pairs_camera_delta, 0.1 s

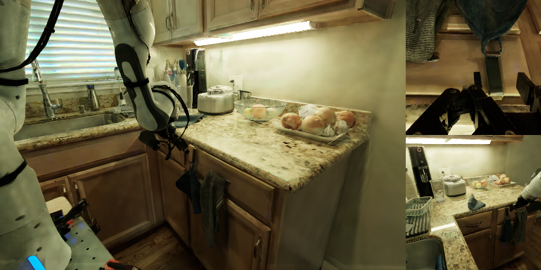R -85 64 863, 47 65 60, -61 -25 75, 47. Camera 318, -2 -94 -34

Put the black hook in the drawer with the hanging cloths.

position x=+6 y=+1 z=+8 rotation rx=+0.6 ry=+0.4 rz=-0.9 grip=+1
